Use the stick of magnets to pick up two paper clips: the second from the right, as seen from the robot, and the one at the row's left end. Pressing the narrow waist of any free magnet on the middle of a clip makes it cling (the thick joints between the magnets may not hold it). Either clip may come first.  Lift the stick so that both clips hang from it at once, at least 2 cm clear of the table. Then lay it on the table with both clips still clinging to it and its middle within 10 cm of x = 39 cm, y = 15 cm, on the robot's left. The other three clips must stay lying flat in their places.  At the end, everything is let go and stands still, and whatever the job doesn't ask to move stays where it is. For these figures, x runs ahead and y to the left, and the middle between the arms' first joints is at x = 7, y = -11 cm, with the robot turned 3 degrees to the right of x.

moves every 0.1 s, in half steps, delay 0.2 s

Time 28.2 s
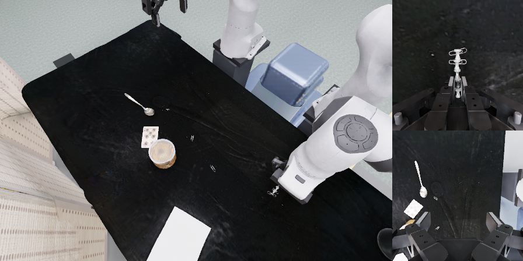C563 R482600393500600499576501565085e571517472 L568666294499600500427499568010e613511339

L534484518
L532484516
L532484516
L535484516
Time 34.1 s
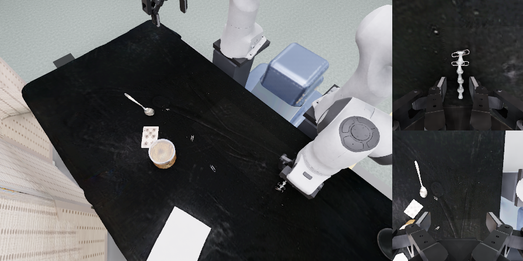C563 R482600393500600499576501565085e571517472 L577675298500600500428500569036e608514334

L501440501
L499412504
L498392507
L501380507
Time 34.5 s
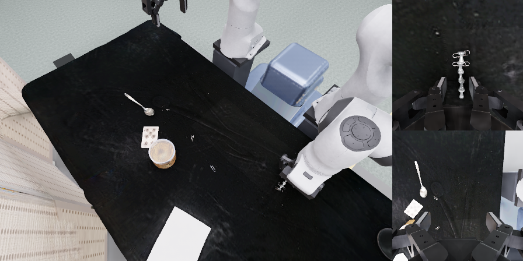C563 R482600393500600499576501565085e571517472 L577673297501600500428501570036e610513336

L507392510
L514410512
L521442510
L525468512
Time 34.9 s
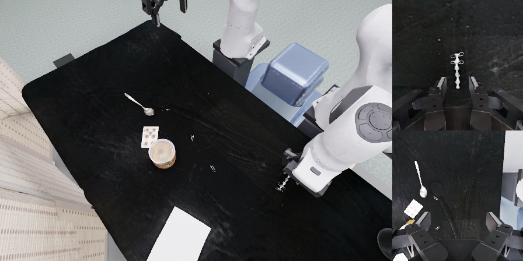C563 R482600393500600499576501565085e571517472 L574659296499600501429499570036e624509347

L527486510
L528492509
L527494508
L524492505
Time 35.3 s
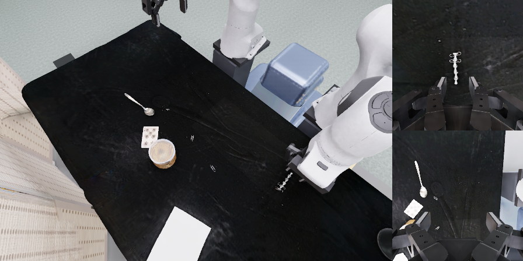C563 R482600393500600499576501565085e571517472 L574654297498600501429498570036e631508353

L520490506
L513490504
L504492504
L500494503
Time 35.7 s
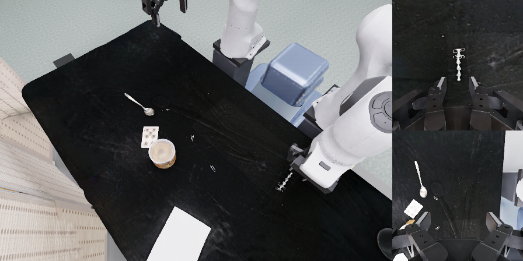C563 R482600393500600499576501565085e571517472 L576654297500600501428500569036e632508354

hold
hold
L499504499
L499504499
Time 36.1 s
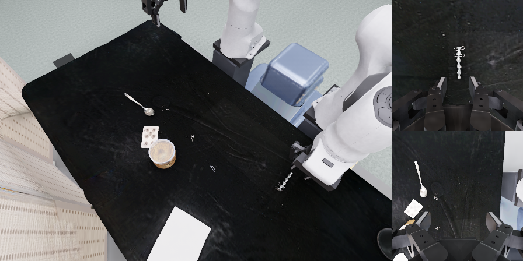C563 R482600393500600499576501565085e571517472 L577653298500600500428500569036e634508356

L500504497
L500504497
L500504497
L499504499
L499504499
L499504499
L499504499
L499504499
L499504499
L497502497
L496500496
L496498496
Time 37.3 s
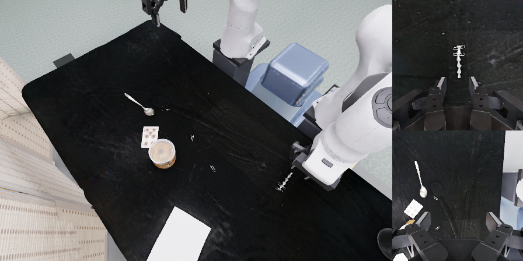C563 R482600393500600499576501565085e571517472 L577654298501600501428500569036e633508356

L496498496
L496498496
L497498497
hold
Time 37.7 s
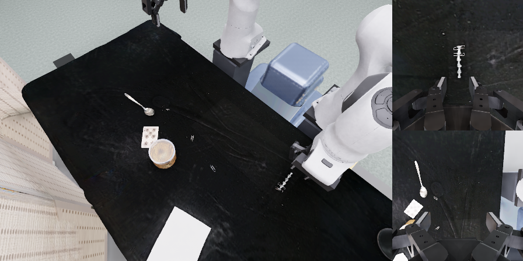C563 R482600393500600499576501565085e571517472 L577654298500600500428500569036e633508355

hold
hold
hold
hold
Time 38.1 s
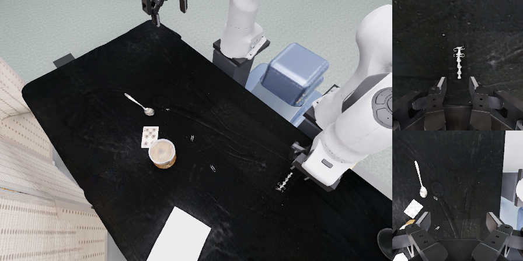C563 R482600393500600499576501565085e571517472 L577653298500600500428500569036e633508355

hold
hold
hold
hold
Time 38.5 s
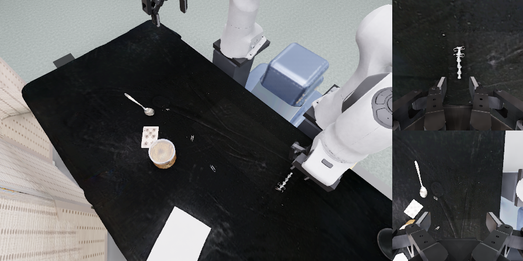C563 R482600393500600499576501565085e571517472 L577653298500600500428500569036e633508355

hold
hold
hold
hold
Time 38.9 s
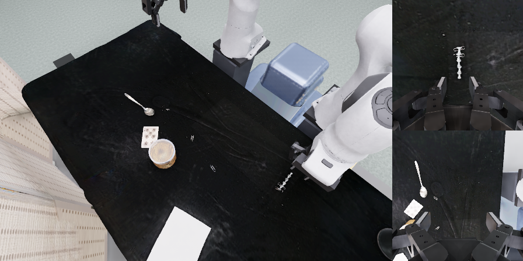C563 R482600393500600499576501565085e571517472 L577653298500600500428500569036e633508355

hold
hold
hold
hold
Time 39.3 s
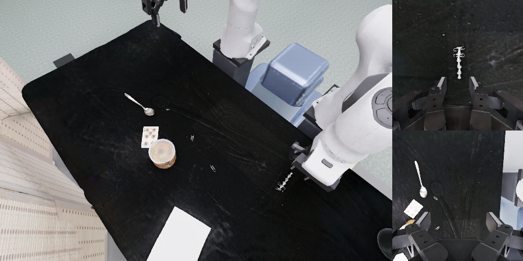C563 R482600393500600499576501565085e571517472 L577653298500600500428500569036e633508355

done
